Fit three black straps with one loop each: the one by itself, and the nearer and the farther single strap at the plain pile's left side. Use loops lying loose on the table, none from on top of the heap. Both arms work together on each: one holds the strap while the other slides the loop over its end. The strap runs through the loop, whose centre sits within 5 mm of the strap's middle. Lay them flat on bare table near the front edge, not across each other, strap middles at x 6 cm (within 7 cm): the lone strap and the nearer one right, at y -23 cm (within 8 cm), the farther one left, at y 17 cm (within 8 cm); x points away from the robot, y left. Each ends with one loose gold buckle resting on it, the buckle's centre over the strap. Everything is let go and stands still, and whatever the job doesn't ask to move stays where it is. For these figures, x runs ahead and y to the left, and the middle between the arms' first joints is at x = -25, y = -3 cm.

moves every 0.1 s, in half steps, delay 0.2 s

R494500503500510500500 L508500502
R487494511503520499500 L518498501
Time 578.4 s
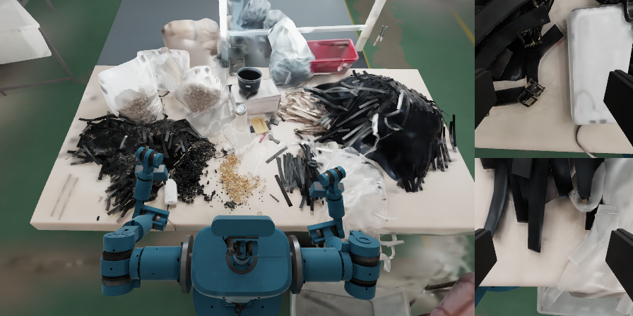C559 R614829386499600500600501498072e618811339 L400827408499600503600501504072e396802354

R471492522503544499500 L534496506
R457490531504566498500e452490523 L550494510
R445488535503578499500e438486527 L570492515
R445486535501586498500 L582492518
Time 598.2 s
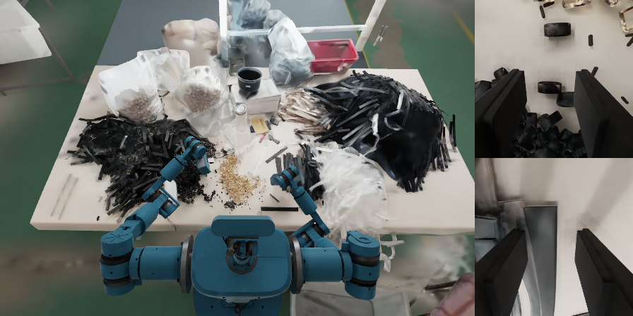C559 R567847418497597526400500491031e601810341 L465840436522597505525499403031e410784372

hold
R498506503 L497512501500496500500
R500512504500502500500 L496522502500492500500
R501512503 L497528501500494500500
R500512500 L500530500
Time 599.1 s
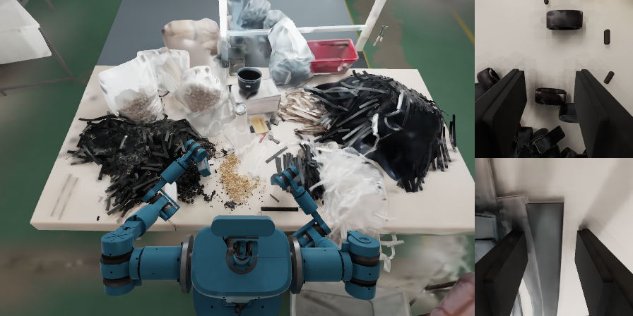C559 R567848420497596526400499491031e603809342 L465847437522597506529499404031e410787370

L500506500
hold
hold
hold
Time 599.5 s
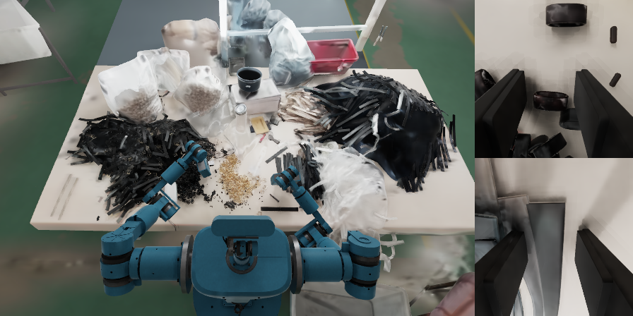C559 R567848420497596527400499492031e604809342 L465849437522597506529499404031e410787370

R500500500500500500478 L500500500500498500484
R500500500500500500478 L500498500500498500484
R500500500500500500489 L500500500500500500492
R500500500500500500495 L500500500500500500493
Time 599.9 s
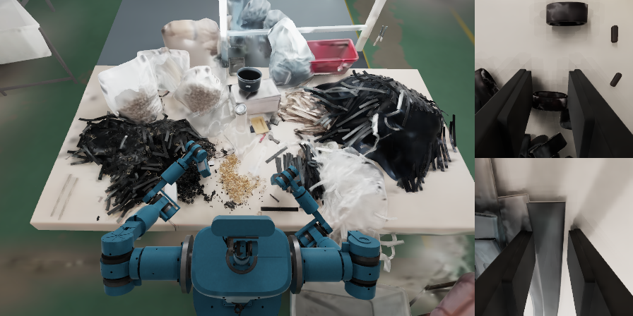C559 R567848420497596527400500491015e604809342 L465849437522597506529499404022e410787370

R500500500500500500495 L500498500500500500493
R500500500500500500495
R500500500500500500504
hold
R500498500 L500498500
R500494500 L500496500
R500472500 L500474500
R500452500 L500452500
R481444480502480501500 L505446475501502498490
R464448458501458503500 L509448448501506498490
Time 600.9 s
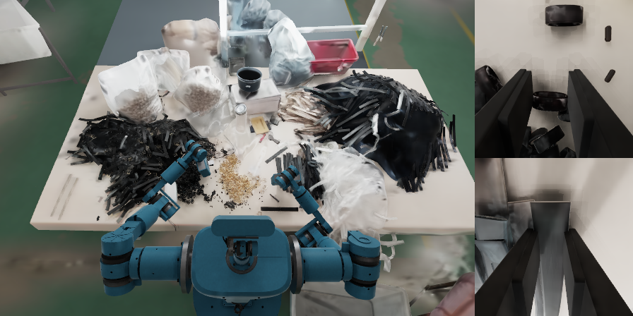C559 R567844419498597526400501491015e605808343 L465844437521598506529499404022e409788369

R447472432500436500500 L515476414500512500504
R434494414500420500500 L521498392500514500500
R431504404500414500500 L521508383500514500490
R432504405500414500500 L521508383500514500490
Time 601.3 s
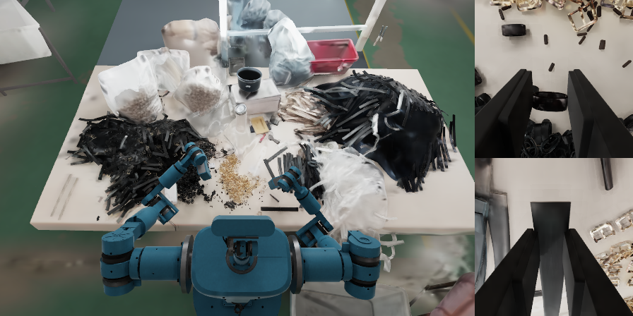C559 R555836406485596523415499448015e606808344 L469837420523597504522499402022e408793365

R431504404500414500500 L524508382500516500504
R432502405500414500500 L523506384500516500500
R441500415500424500500e478504494 L522506386500514500500
R447500428500436500500e471502495 L522506386498514499500
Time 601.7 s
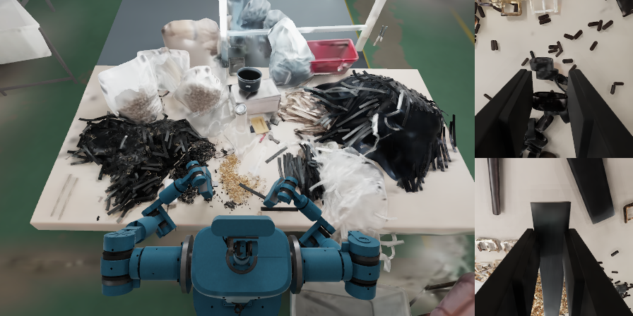C559 R541837384475596509466499406015e607809341 L473838395523597502511500401022e407803355

R457504447500460500500 L520504405498512499500
R472510468500482500500 L517504427500510500500e535536447
R487506483500492500500 L520504458e547528455
R496502495 L531504479
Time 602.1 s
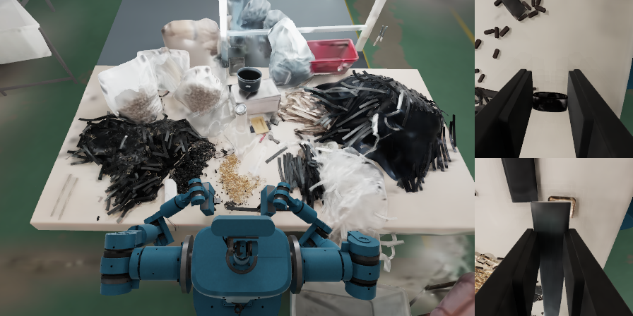C559 R533839372474596500497499400015e604810341 L476839375522598500503500400022e410810347

L527504493
L523504497
L512502500e522504490
Le515504490
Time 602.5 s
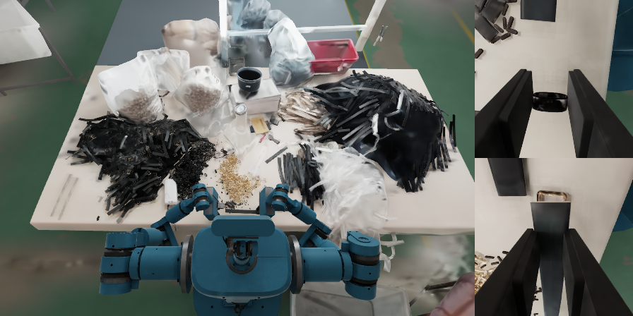C559 R533839371474596500498499400015e603810340 L482840373522597500502499400022e417813342

hold
hold
hold
L504500505
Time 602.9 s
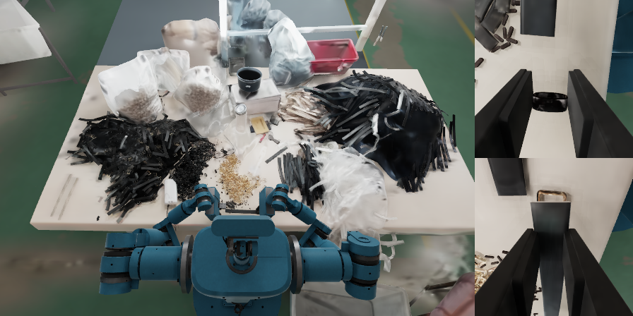C559 R532839371474596500498499400015e603810340 L483840373523597500501500400022e419813341

L509502508
L514504508
L517504507
L521500503e525500493
L523500500e528500491
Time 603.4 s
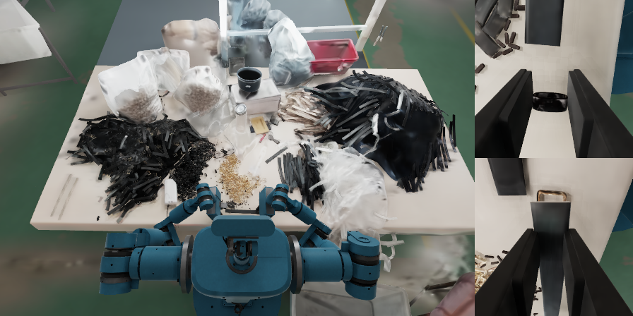C559 R532839371474596500498499400015e603810340 L485841374522597499502499400022e421813341

L522500499
L516500500
L510500499
hold
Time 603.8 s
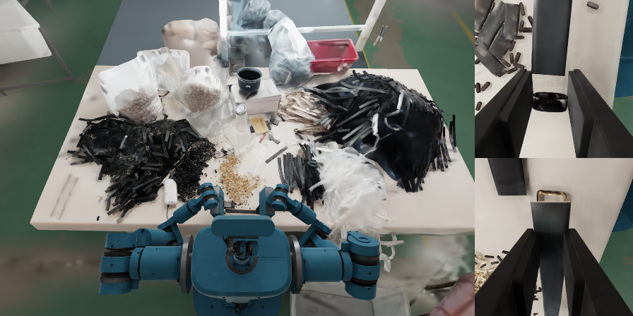C559 R532839371474596500498499400015e603810340 L489841374522597499502499400022e424812341

hold
hold
L503498502
L510498503
L512498503
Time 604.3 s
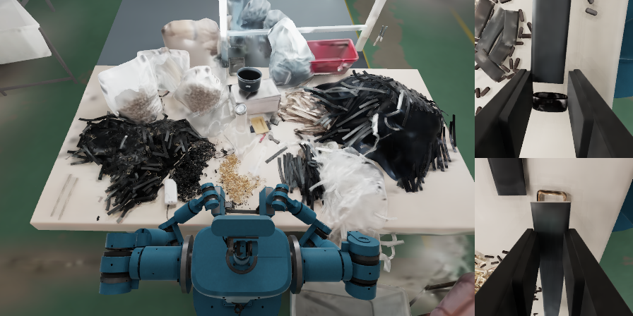C559 R532839371474596500498499400015e603810340 L490841374522597499502499400022e425812341

L512498500
L512498500
L512500500
L513500501
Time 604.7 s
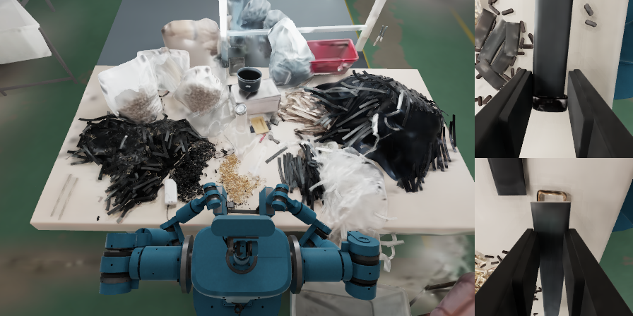C559 R532839371474596500498499400015e603810340 L492841374522597499502499400022e427812341

L514500499
L514500499
L514500499
L532500500
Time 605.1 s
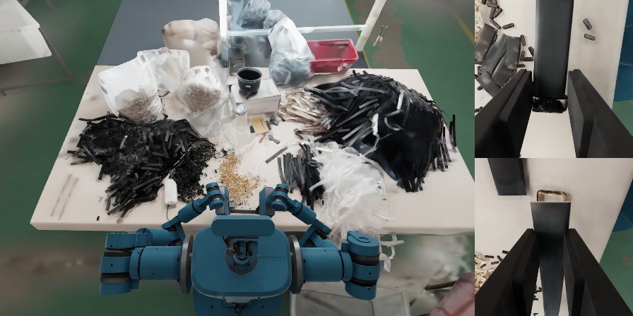C559 R532839371474596500498499400015e603810340 L495841374522597499502499400022e430811342

L549500499
L558498499
L560498500
L557498498
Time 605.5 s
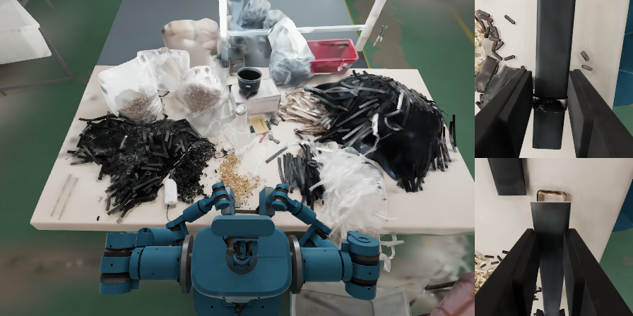C559 R532839371474596500498499400015e603810340 L504841374522597499502499400022e436809342

L551500500
L538500499
L526498499
L521500500e505490512
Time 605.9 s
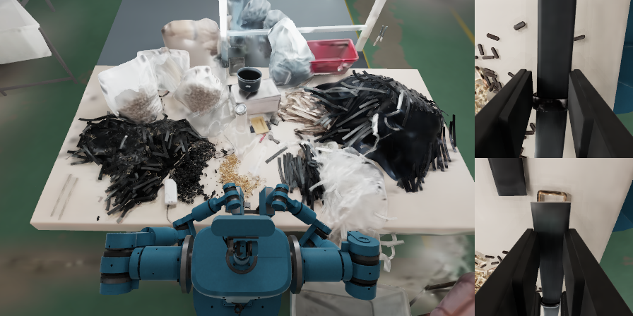C559 R533839371474596500498499400015e603810340 L515841374522597499502499400022e443806343

L519500499e503490515
L509500501
hold
hold
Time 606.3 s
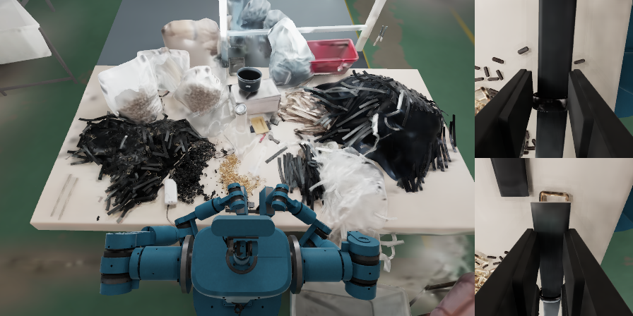C559 R533839372474597500498500400015e603810340 L518841374522597500502500400022e445804344

hold
L500498500500500500514
L499498502500500500509
L499496502
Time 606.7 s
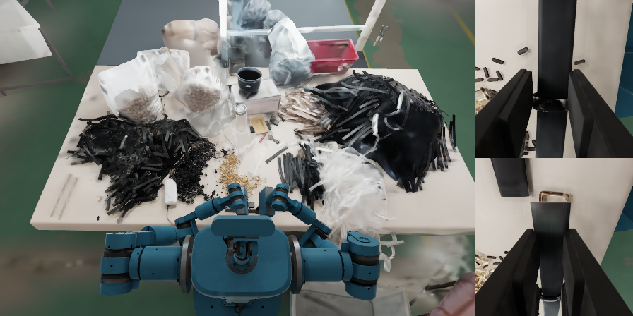C559 R533839372474597500498500400015e603810340 L518841374522597500502500400028e445804345

L498492499
L492470502
L487448506
R508500498 L472458541
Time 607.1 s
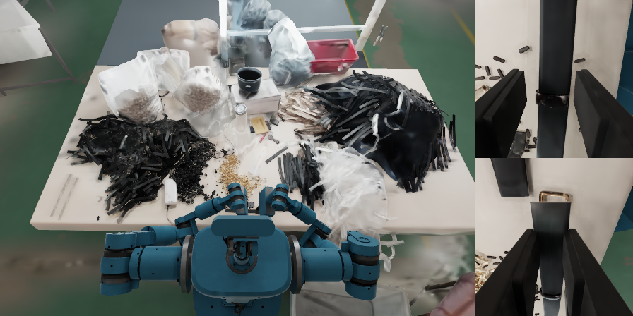C559 R533839372474597500498500400015e603810340 L517838374522598500502500400031e444803347

R518500497 L456478572e458472557
R548500493 L444490588500498500500e441470563
R573502489 L438496598502496501500
R592504489 L435500601502488501500
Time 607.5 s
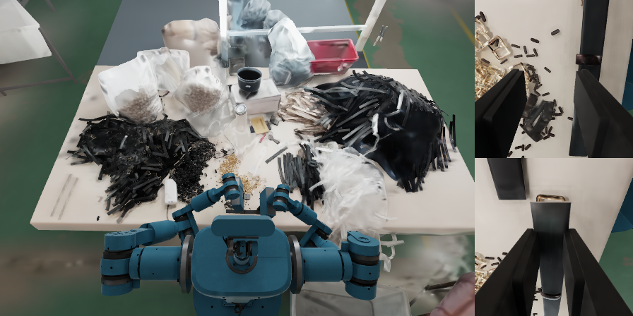C559 R537838371473596500499500400015e607811338 L509832386523597500502499400031e439798354

R600504486 L432504602500484500500
R605504487e560516452 L430506601500484500500e438466547
R603502486e556516447 L430506601500482500500e435460548
R600502484 L427506603500480500500
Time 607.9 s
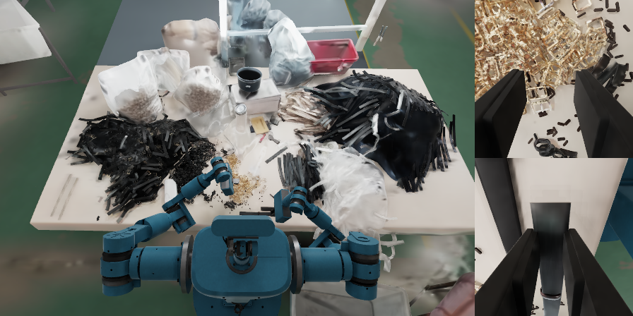C559 R557839368474596500500500400015e622813332 L496833408523597502511499401031e428793363

R606504485 L429506600500480500500
R595504488 L433506595499480502500
R583504488e542504455 L436506590499482502500
R551516492e515510458 L458520561500488500500e474472522
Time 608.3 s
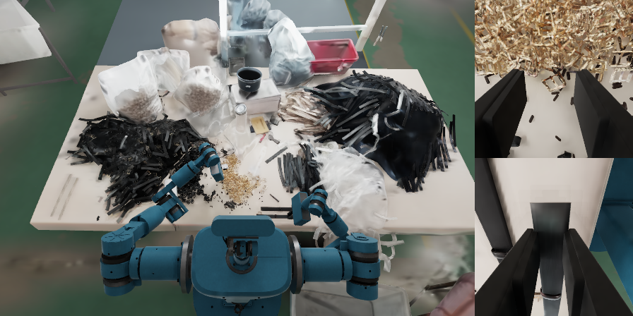C559 R578839365474596500499500400015e634814322 L481835429522597505526499403031e419786371

R521530496 L477534533500494500500e478488510
R508530498 L489526512
R504526498 L496512502
R501520498 L500504500
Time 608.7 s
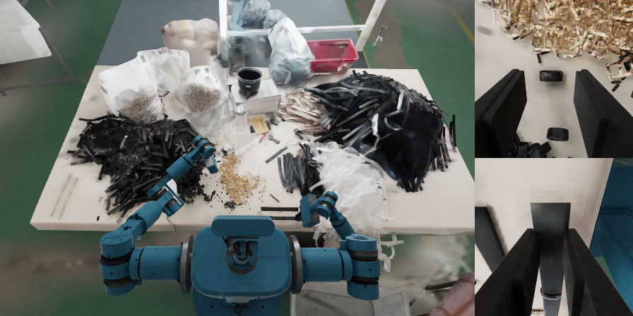C559 R585844364473596500499500400015e638815315 L474840438521597506532499405031e416781374

R501518498e488510484
R501512498500500500522e484510488
R498506499499502502522
R500502500500502500512 Le488494505
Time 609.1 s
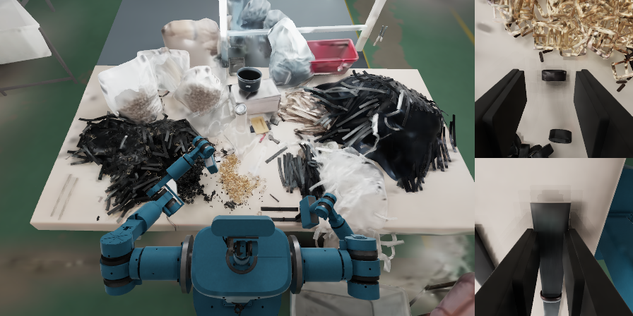C559 R585847363473596500499500400024e638816312 L475840438522597506532499405031e415781374

Le488496505
hold
hold
hold
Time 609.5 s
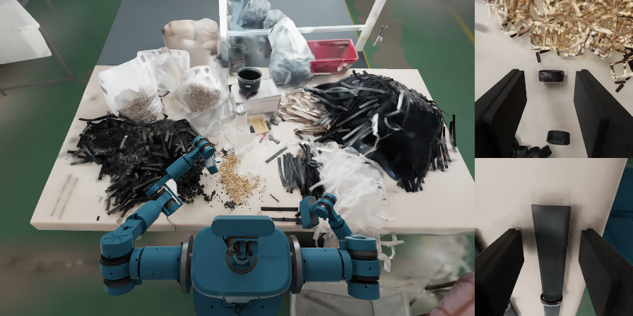C559 R585848364474596500498500400036e637816312 L475840438522597506531499405031e415781374

hold
R500488500
R500476500
R494456515500508500500
R489440531500516500500
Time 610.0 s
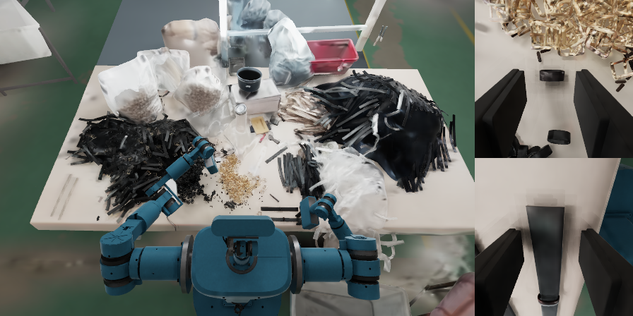C559 R585846362474597499499499400036e635816314 L475840438522597506531499405031e415781374

R473458570502540501500e430502557
R462484603503562502500e410506547
R453494609502566504500
R457494611501566503500
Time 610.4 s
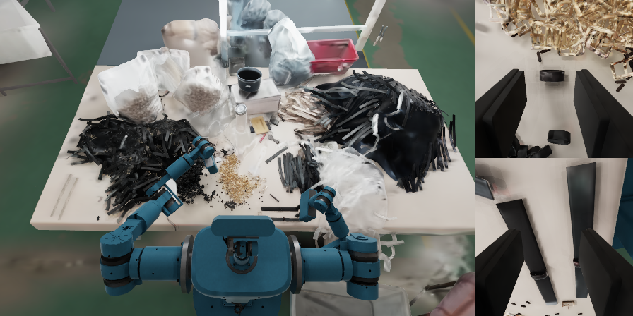C559 R580838376475597507469499405036e625816324 L475840438522597506531499405031e415780374

R457494611502566501500
R457494611502566501500e411482550
R458494609502568501500e410474552
R455494610502568501500
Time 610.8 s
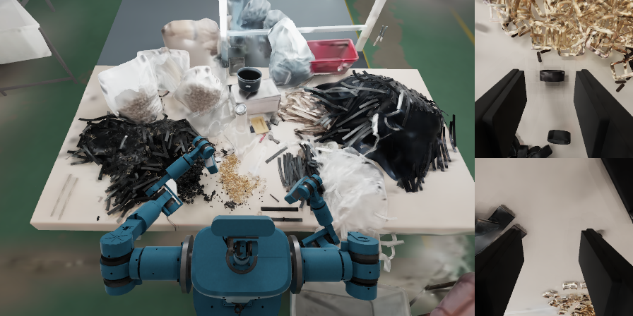C559 R572838401482596520426500433036e608813335 L475840438522597506531499405031e415780374

R457494611500566500500
R458492609500566500500
R458492609503566499500
R458492609501566498500e447420576
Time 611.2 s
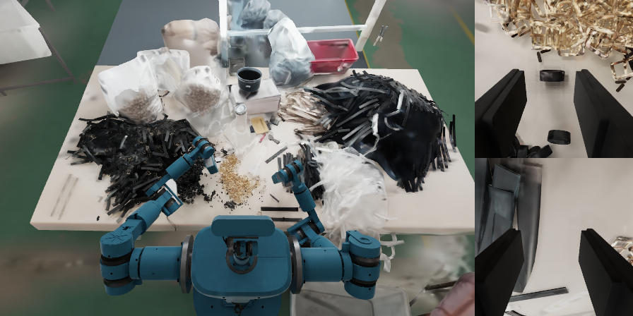C559 R563837426495596527402500480036e592804347 L475840438522597506531499405031e415780374

R458492609501566498500e451400585
R464488611502566497500
R467498589501554498500
R471506571501542498500
